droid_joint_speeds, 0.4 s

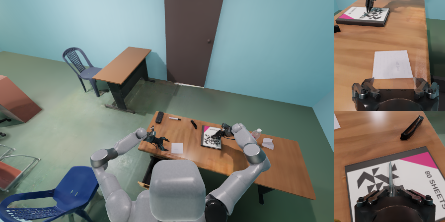R joints -137 -38 62 53 75 5 -56, 596 -417 31, 27 46 -84, 87 -50 1, 8. L joints -16 -52 66 -75 -50 6 53, 517 -15 35, -7 -76 -65, -100 9 0, 87. Camera -62 -17 1178, 66 1 -75, -2 -100 -3

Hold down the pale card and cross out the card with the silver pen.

[0.09, 0.03, -0.02, 0.03, -0.02, -0.06, -0.05, 0.31, 0.00, 0.00, 0.00, 0.00, 0.00, 0.00, 0.00, 0.00]
